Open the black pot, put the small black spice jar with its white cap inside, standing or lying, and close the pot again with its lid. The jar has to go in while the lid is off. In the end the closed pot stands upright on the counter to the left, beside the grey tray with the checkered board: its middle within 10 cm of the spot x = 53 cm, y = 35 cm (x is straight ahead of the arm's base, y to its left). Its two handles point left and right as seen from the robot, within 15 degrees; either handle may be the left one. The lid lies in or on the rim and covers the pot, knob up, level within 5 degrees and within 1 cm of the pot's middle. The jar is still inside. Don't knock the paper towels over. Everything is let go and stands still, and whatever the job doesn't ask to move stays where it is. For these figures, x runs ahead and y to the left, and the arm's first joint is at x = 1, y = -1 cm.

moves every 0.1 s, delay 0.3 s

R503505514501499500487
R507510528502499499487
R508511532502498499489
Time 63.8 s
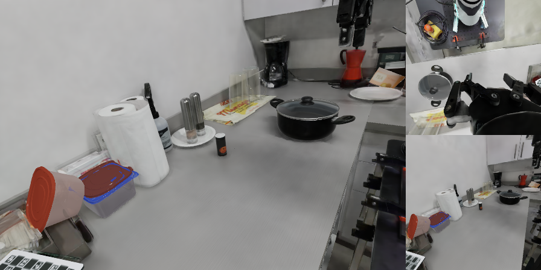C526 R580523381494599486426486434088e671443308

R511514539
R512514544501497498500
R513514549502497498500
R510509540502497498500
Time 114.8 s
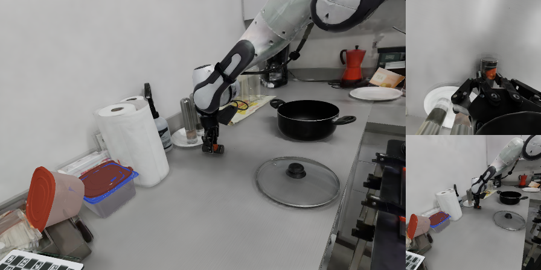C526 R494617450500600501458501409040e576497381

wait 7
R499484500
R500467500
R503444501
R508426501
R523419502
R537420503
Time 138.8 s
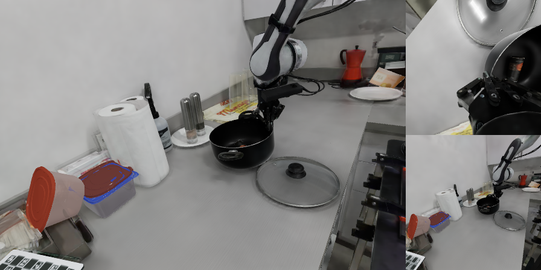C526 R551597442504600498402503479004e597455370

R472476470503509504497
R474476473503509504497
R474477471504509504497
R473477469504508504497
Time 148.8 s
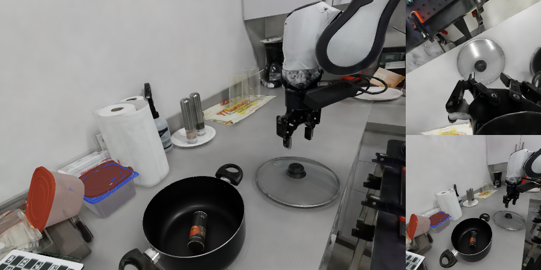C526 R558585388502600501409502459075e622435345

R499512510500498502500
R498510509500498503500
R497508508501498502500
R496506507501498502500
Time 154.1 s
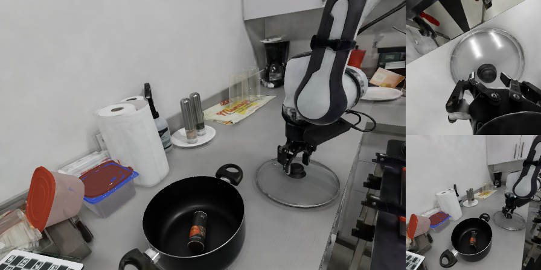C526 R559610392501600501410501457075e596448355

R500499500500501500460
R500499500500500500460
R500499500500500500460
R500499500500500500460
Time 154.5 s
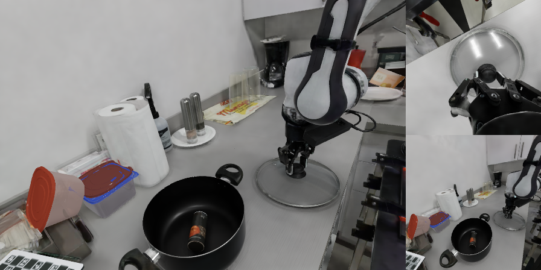C526 R559610392501600501410501457051e596448355

R500499500500500500460
hold
hold
hold
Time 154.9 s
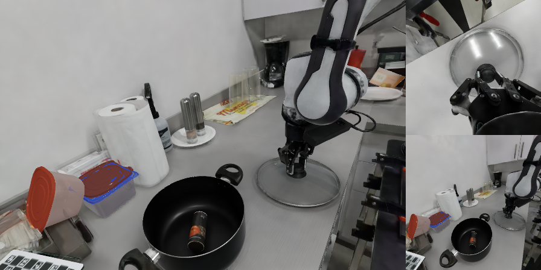C526 R559610392501600501410501457047e597447355

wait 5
R500493500
R500487500
R500474499
R499462498
R497443496
R498427493
R493418486
R489414479498501503490
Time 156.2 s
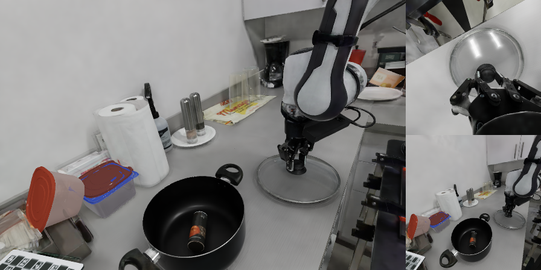C526 R559606394502600502410503457047e599445352

R475424469498501503490
R463435464499501503490
R458456464
R455473467
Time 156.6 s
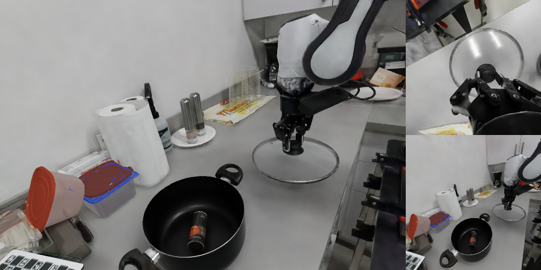C526 R555587393503600502410503457047e615437346

R455485472
R467492483
R466496485
R462498484
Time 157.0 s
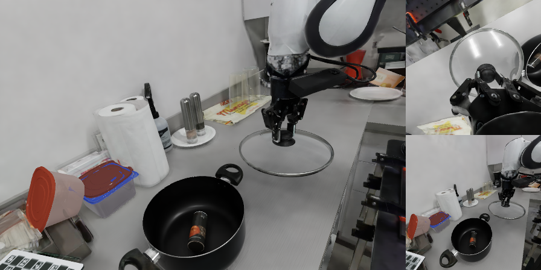C526 R544574382499600501410500457047e625434343

R456498480
R463498484
R461498482
R460498481
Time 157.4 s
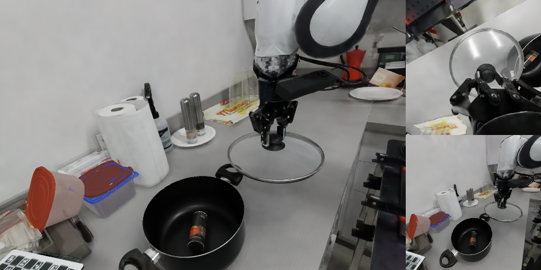C526 R535573377499600501410500457047e621435341

R455498478
R464498483
R462498482
R460499481
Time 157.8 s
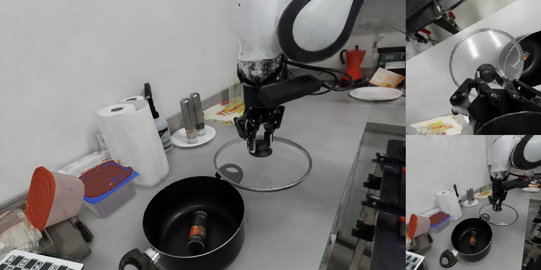C526 R525573371499600501410500456047e614436340

R455498477
R463498482
R462499480
R460500479
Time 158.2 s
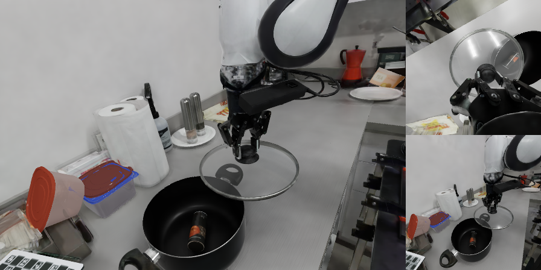C526 R516573366499600502410500456047e608439339

R455499477
R464499481
R462501480
R461502480
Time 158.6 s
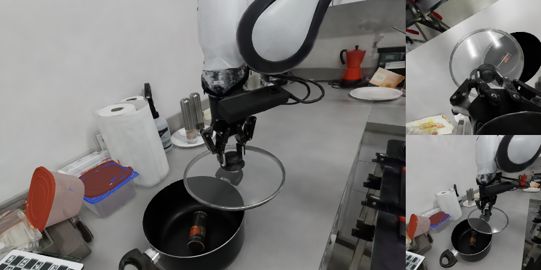C526 R506573361499600502410500456047e601441337

R460503479
R463502481
R468505483
R473507486
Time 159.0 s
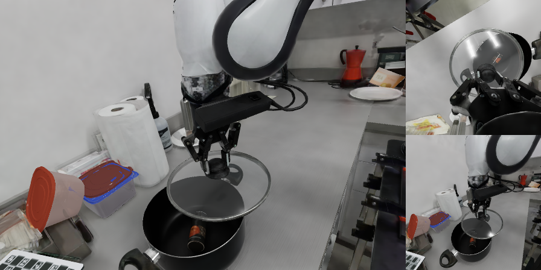C526 R496573355499600502410500456047e595445335

R477508488
R480507489
R483506490
R485504490
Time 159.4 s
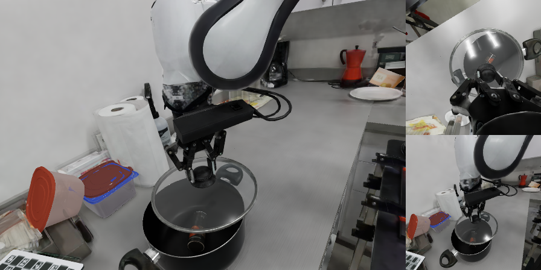C526 R488575351499600502410500456047e589448334

R486503490
R487503490
R487503490
R490502492
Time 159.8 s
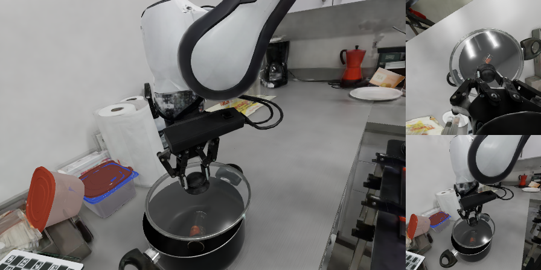C526 R484577349499600502410500456047e586451333

R492501493
R494500494
R495499495
R496499495
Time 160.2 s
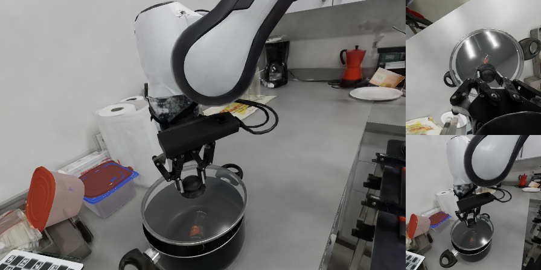C526 R482578348499600502410500456047e584452333

R496498495
R496499495
R497500497
R499500498
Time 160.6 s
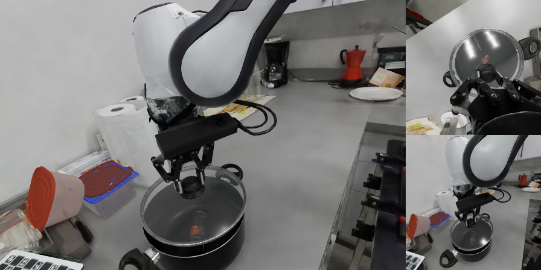C526 R482578348500600502410501457047e584453333

hold
hold
hold
hold
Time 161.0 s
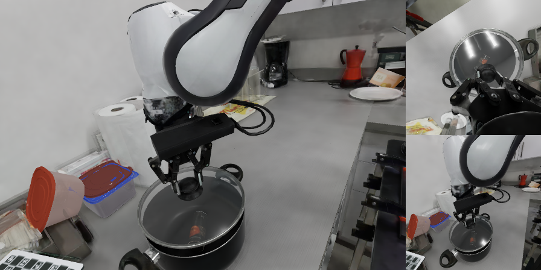C526 R481578347500600501410501457047e583454333

R500503501
R500506501
R500509501
R500511501
R499509501
R497509501
R496509501
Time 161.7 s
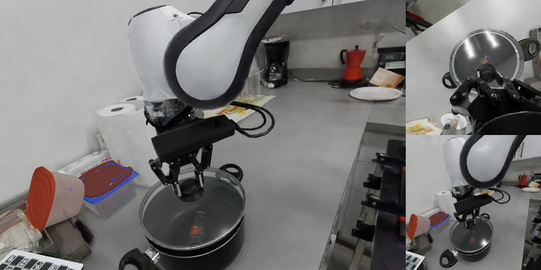C526 R481579347501600501410502457047e583454333

R495507502
R495508502
R495509501
R496508501
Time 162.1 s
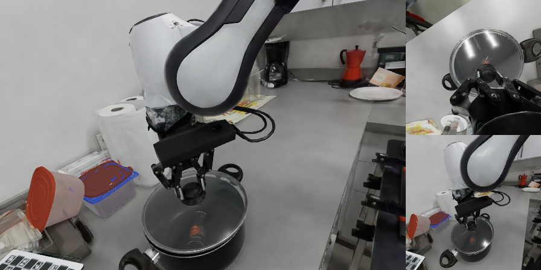C526 R482582347502600501410503458047e581455332

R496506501
R496504501
R496503501
R496503501
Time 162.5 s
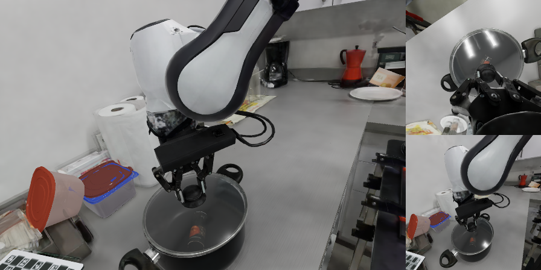C526 R482584347502600501409503458047e581456332

R497503501
R499502501
hold
hold
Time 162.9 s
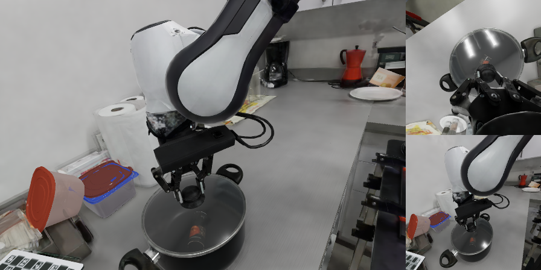C526 R481584347501600502409502458047e580456332

R502499501
R502499501
R502499500
R502499500
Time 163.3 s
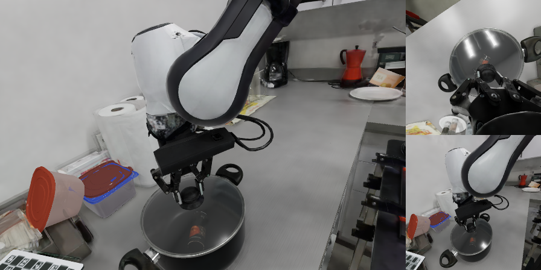C526 R480585347500600502409501458047e580457332

R502499500
R502499500
R502498500499500500533
R502498499499500500533
R502496499500500500533
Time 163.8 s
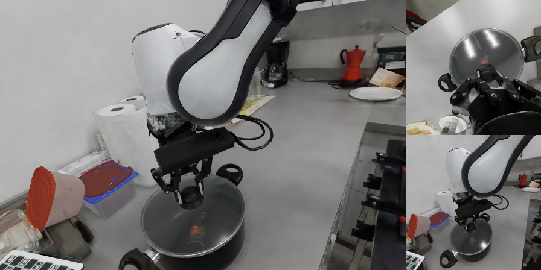C526 R480585347500600501410501457047e580456333

R502496499500500500526
R504481499500500499518
R506467499500500498510
R520450498
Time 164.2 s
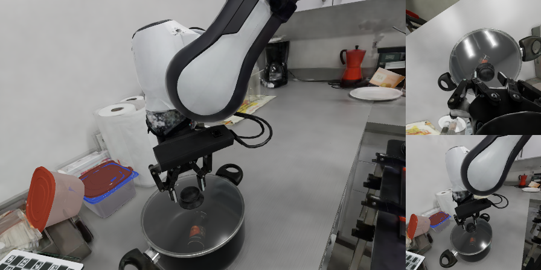C526 R480583347499600501410500457066e581456333

R532439497
R548440495
R561446494502500497500
R552467495502500497500
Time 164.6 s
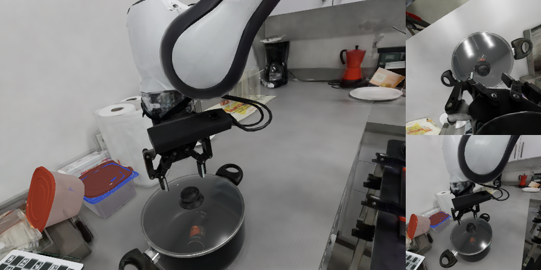C526 R480573346498600500410498457080e586452333

R539485497503501497500
R524500500503502497500
R514508502503502497500
R508510503503502497500
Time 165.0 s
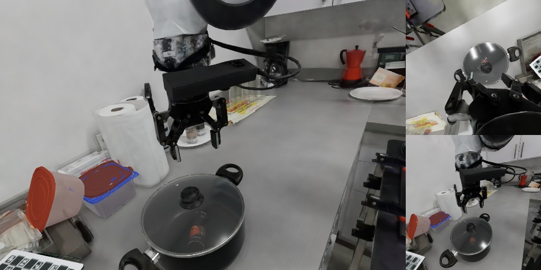C526 R490556345498600498410497456080e600442334

R505508503503502498500
R503506503503501498500
R501504502
R499503502
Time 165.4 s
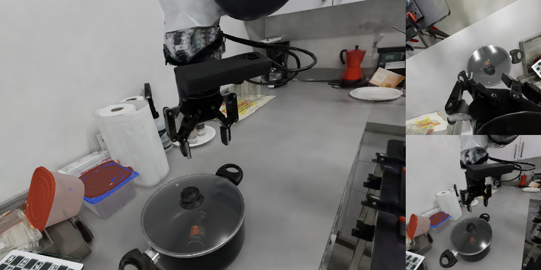C526 R495556344499600499410499456080e604440334

R498502501
R498502501
R498501501
R497500500
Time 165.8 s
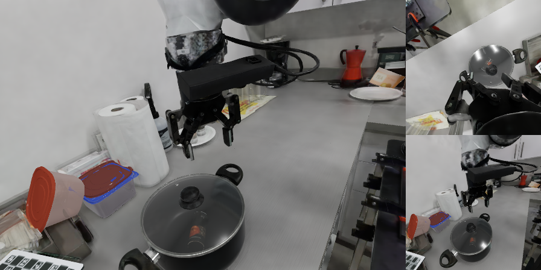C526 R496557345500600501410501457080e603440334

R497499500
R497498500
R497499500
hold
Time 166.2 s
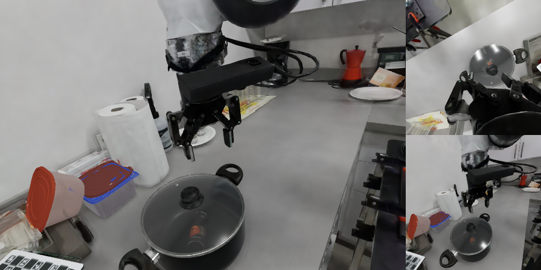C526 R496557345501600501410501457080e603440334

hold
hold
hold
hold
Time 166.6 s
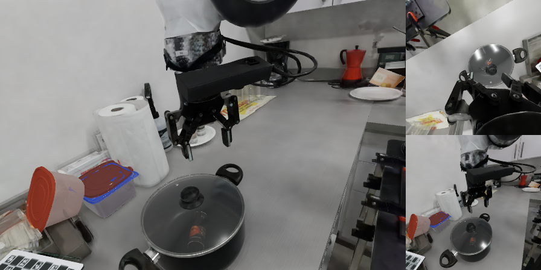C526 R495557345500600501410501457080e603440333

hold
hold
hold
hold
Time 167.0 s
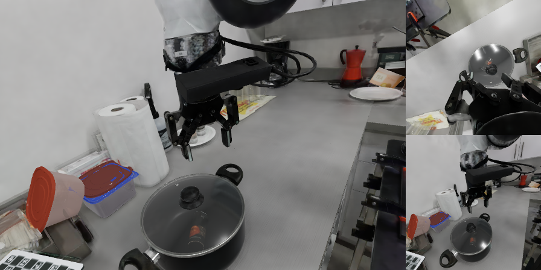C526 R495557345500600501410501457080e602440333

hold
hold
hold
hold
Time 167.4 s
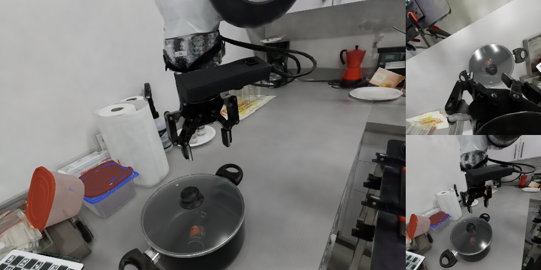C526 R495557345501600501410501457080e602440333

hold
hold
hold
hold
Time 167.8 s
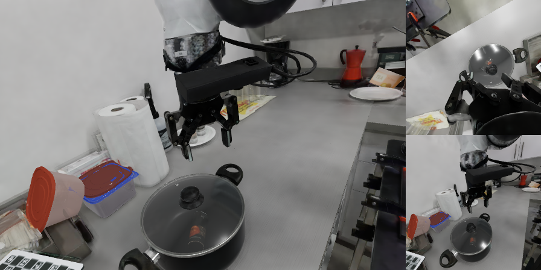C526 R495557345501600501410501457080e602440333

done
